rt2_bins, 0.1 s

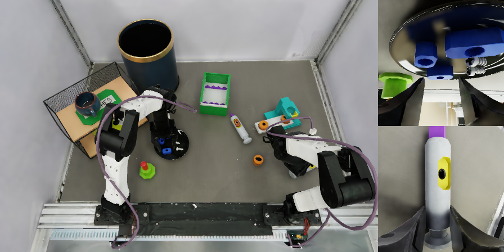R 170 -374 24, 6 -74 -67, -85 -39 36, 32. L 262 155 33, -25 -5 -97, 19 -98 0, 51. Camera -157 31 965, 48 3 -87, 1 -100 -3

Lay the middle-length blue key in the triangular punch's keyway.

0 128 128 128 128 128 128 255 128 128 128 128 128 128 108
